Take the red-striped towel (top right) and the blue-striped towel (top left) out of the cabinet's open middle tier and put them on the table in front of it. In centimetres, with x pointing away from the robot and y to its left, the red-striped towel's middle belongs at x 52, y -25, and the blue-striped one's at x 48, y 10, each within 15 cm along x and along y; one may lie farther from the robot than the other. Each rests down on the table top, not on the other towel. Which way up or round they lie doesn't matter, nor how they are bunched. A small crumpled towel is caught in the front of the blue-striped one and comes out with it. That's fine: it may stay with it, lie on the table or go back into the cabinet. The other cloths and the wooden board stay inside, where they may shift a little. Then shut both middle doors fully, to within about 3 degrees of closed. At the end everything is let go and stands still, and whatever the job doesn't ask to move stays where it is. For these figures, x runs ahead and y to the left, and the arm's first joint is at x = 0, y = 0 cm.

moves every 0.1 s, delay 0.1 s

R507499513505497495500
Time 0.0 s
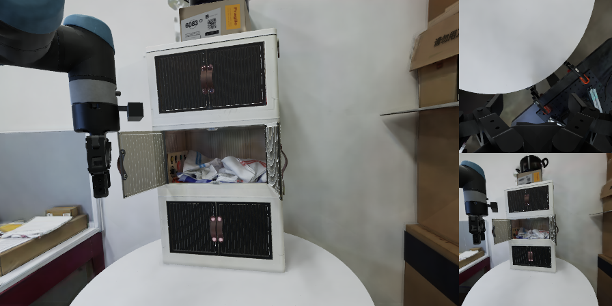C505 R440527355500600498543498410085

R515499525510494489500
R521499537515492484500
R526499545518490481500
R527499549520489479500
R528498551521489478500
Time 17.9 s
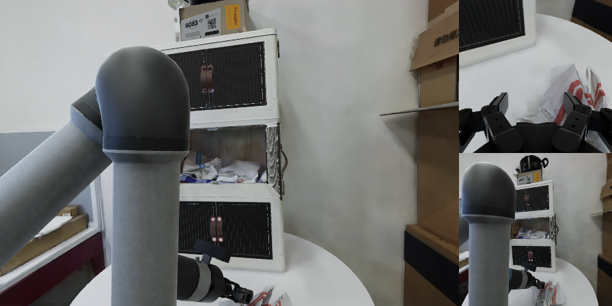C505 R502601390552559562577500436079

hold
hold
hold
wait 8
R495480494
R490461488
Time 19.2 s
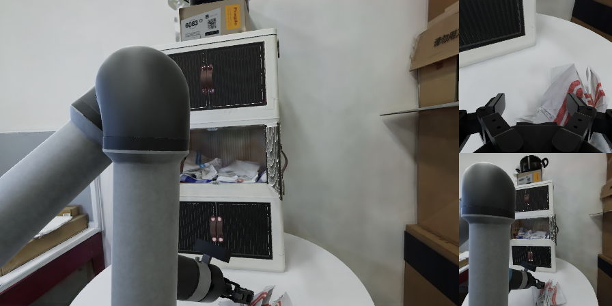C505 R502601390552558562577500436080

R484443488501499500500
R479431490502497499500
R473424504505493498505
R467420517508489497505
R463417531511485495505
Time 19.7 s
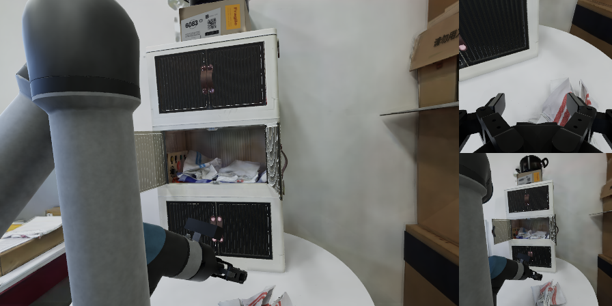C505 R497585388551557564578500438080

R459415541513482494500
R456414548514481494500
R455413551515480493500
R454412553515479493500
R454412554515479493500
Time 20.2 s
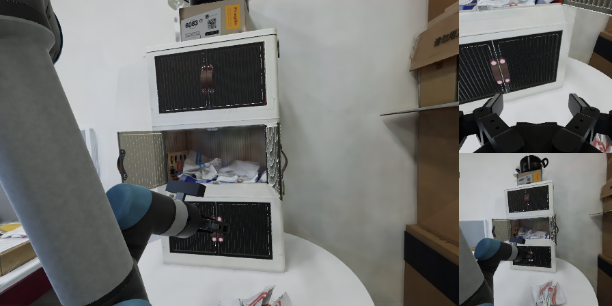C505 R486559399542545579588503452085

R454413557515479493500
R454414559516479493500
R457422563515481494500
R460430565515483494500
R465443570514486495500
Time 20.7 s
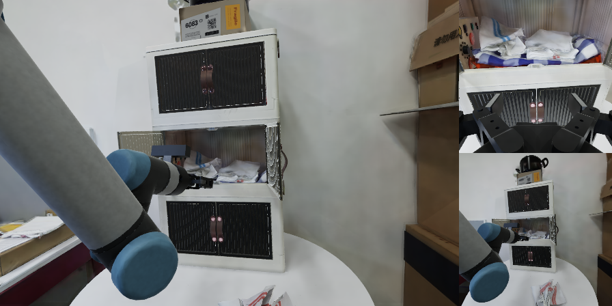C505 R472532419525527593597502474085

R469454573513488496500
R474468578512491497500
R478479582511494497500
R481487584511496498500
R483492586510497498500
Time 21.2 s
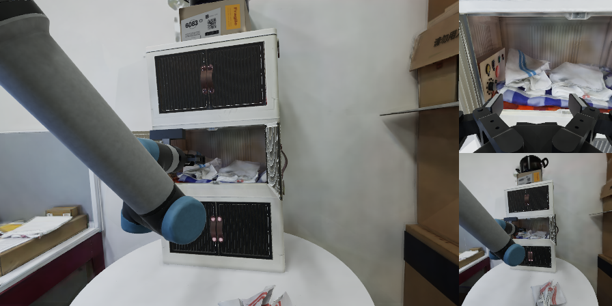C505 R465521438516515597599500483085

R487496566508498499500
R491499546505499500500
R494501526503499500500
R496502514
R497502507
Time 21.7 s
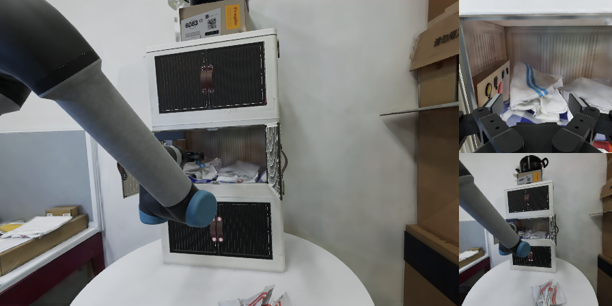C505 R463519456515507599599500485085

R498502504
R498502502
hold
hold
hold
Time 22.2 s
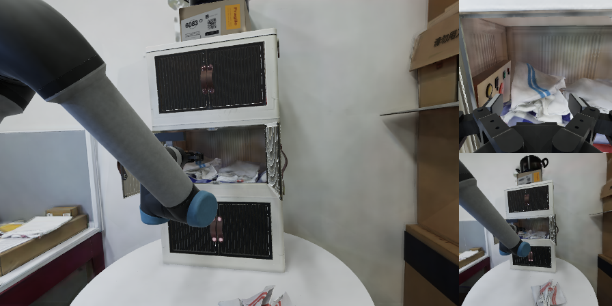C505 R462519458514507599599500486085

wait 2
R503500518
R506500537
R509501555501500500495
R510501568501500500495
R511502574501500500491
R511502578501500500492
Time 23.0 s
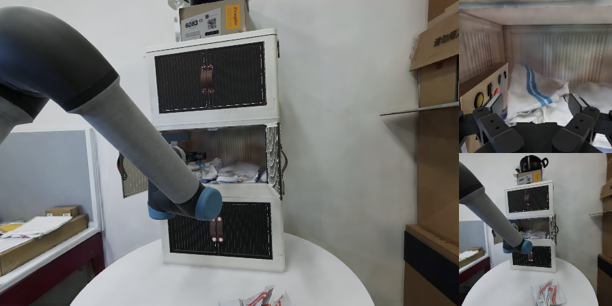C505 R464520471514506599599500486080

R509507568499500500500
R507511558496500501500
R505518542492500501500
R503524530488500502500
R502529520485500502500
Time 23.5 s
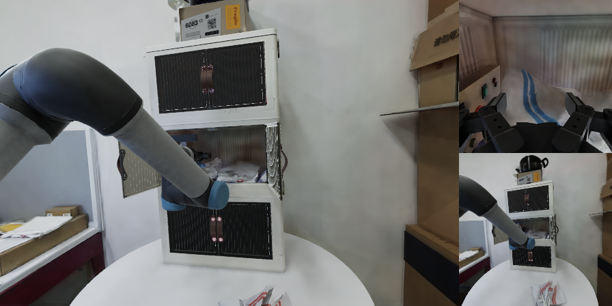C505 R467523489514510598599500486076

R502532514484500502500
R501526509487500501460
R501518505491500501460
R501510502495500500460
R501505501497500500490
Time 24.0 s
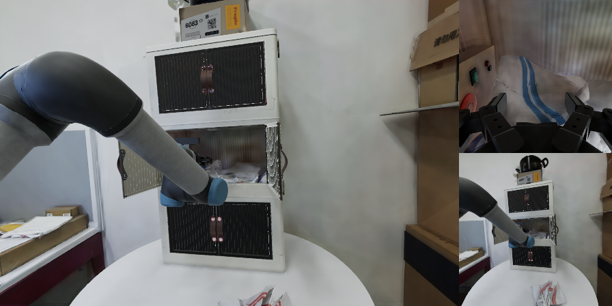C505 R467530492514523596599500486061

R501503500498500500460
R501503500498500500460
R501502500499500500464
R501502500499500500464
R501503500499500501471
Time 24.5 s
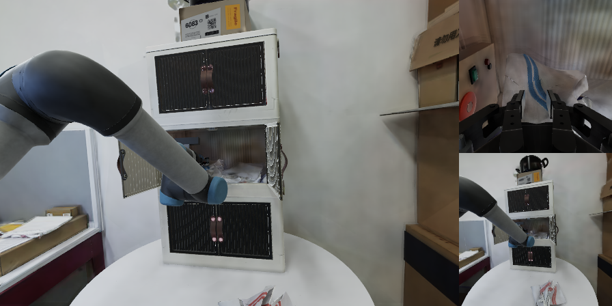C505 R467530492514523596599500486015

R501503500499500501485
R501503500499500501487
R502503500499500500487
R502503500499500500487
R502503500
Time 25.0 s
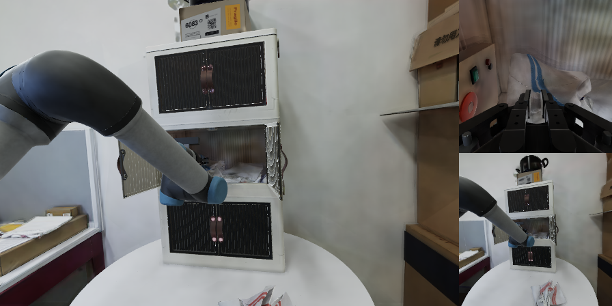C505 R467530492513523596599500486013

R502503500
R502503500
R502503500
R502503500
R502503500
R502503500
R502503500
R502503500
R502503500
R502503500
R502503500
R502503500
R502503500
R502503500
R502503500
R502504500
R502494494505501500490
R502484487510501499490
R502475482515501498490
R502469477518500498490
R503464475517500498490
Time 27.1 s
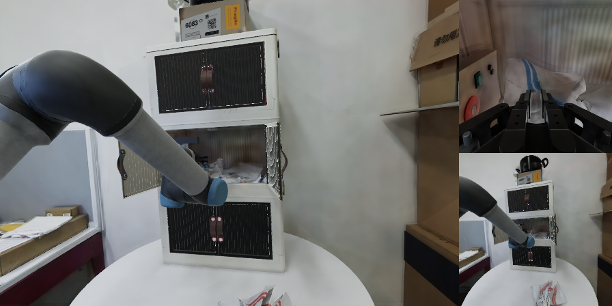C505 R467526489514515598599500486011

R504461473515500498490
R506458473511500499490
R508455472508501499490
R509457467505501499490
R510459462
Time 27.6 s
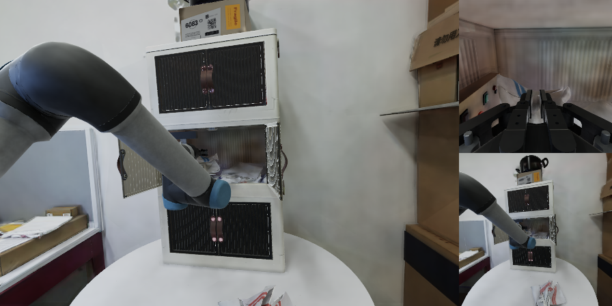C505 R468515482514502599599500486010

R509469452499502500490
R508477443497502500490
R507487437495502501490
R506493433494502501491
R504501428492502501491
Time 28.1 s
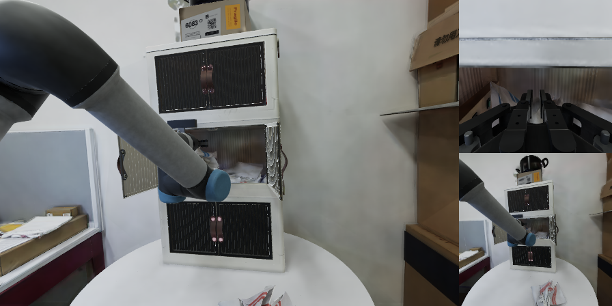C505 R470508468516504599599500484009

R502506424490502501491
R500511420489502501491
R499514418489502502491
R497514414489502502491
R495514411490501502491
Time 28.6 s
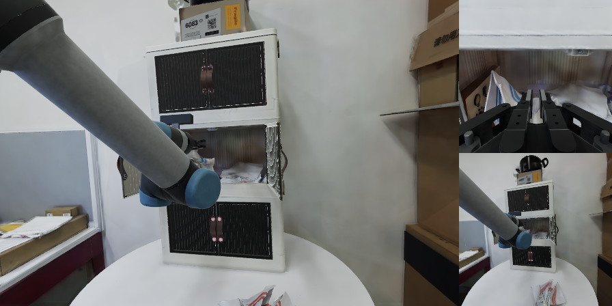C505 R470510446518514597598500482009

R493511408491501501491
R492509406492501501491
R493506428495501501491
R495503450497501501491
R496502471
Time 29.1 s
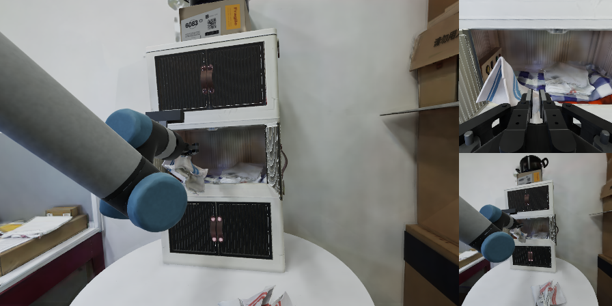C505 R468514418518523595598500481009

R498500485
R499499493
R500499496
R500499498
hold
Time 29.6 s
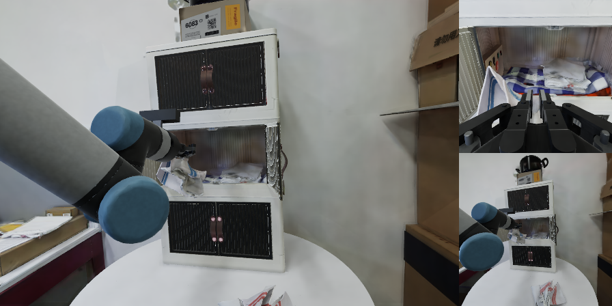C505 R467514415519524595598501481009

hold
hold
hold
hold
hold
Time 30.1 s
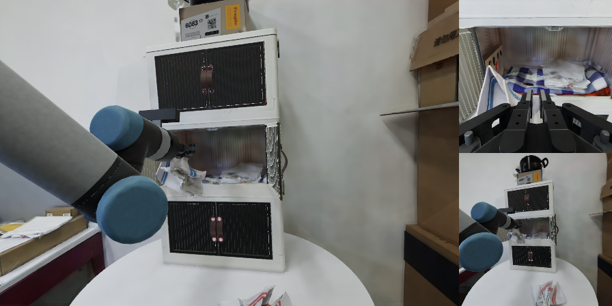C505 R467514414519524595598501481009

hold
hold
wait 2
R492513481495501500491
R483526461491502501491
R474541445487504502491
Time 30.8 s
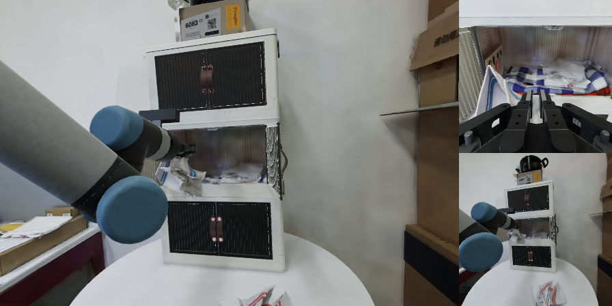C505 R467515413519526595598500480009

R468553435485505503491
R463567441484506504491
R460578450484506504491
R459588467484506504491
R458594481485506504491
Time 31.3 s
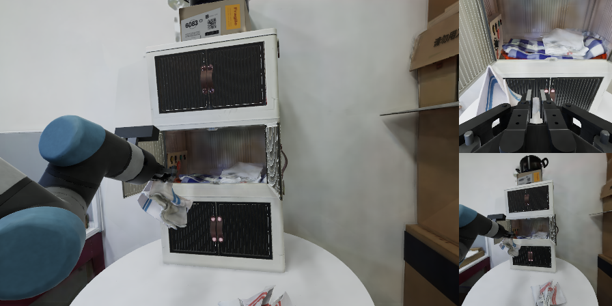C505 R458531398523539589597500475009

R458597493485505504491
R458599500486505504491
R459598503487505504491
R460597504488505504491
R465592500490504503491
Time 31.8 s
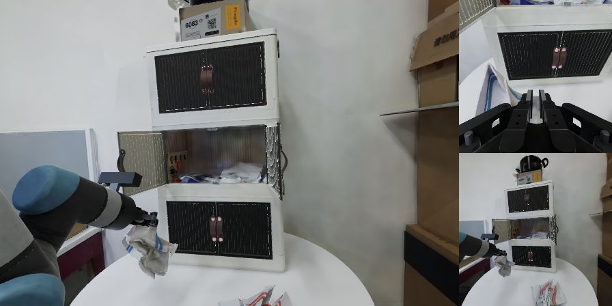C505 R445562396526554580595500470009

R469586496492503502491
R474581490495502502491
R478577486496501501491
R482566485497500501491
R486556485496500501491
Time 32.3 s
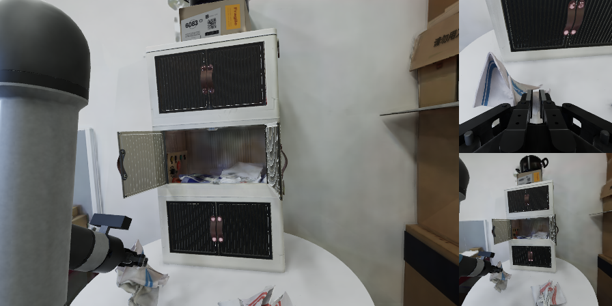C505 R437585395526559576595500467009

R488546486494500502491
R490540487492500503491
R493528491494500502491
R496519494495500502491
R498510496
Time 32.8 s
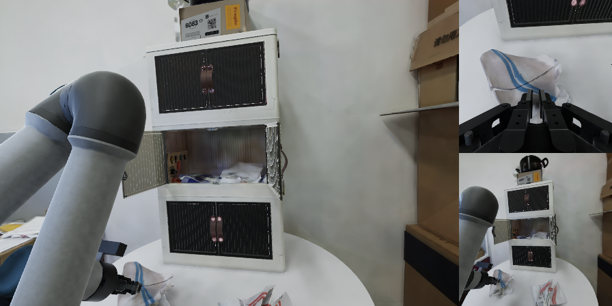C505 R434599392525564572595500467009

R499505498
R499503498
R499502499
hold
hold
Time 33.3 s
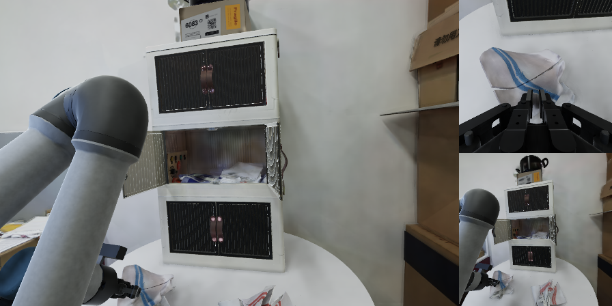C505 R434601391525566571595500467009

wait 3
R500499500500500500540
R500499500500500500540
R500499500500500500540
R500499500500500500540
R500499500501500500540
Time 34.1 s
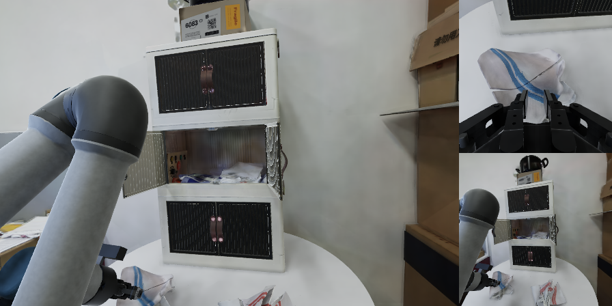C505 R433601391524566571595500467029

R500499500501500500525
R500499500501500500513
R501500500500500500512
hold
hold
